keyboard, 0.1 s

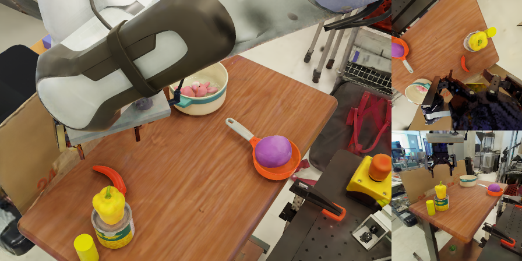R -141 618 471, -1 100 0, -91 -1 -41, 88. Camera 743, 0 77 63, 100 0 0

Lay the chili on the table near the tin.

> f1 x1
